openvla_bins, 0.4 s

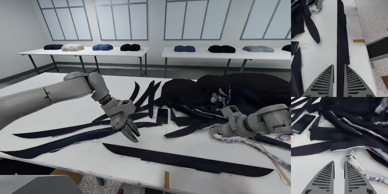R 388 205 673, -8 41 91, 99 -9 13, 31. L -46 205 598, 51 78 36, -19 51 -84, 30. Base. Camera 593, -2 -85 -52

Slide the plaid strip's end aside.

131 130 136 129 130 128 67 128 128 128 128 128 128 62 128 128 128
